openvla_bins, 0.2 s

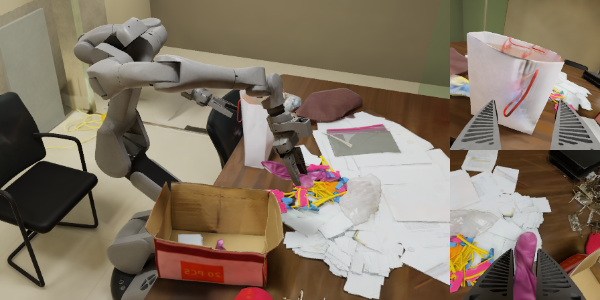R 254 95 1659, 35 90 27, -51 43 -75, 46. L 34 -164 2099, 88 47 -5, -20 28 -94, 119. Camera 1265, 0 -83 -56

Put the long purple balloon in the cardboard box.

122 124 122 132 119 127 29 128 128 128 128 128 128 253
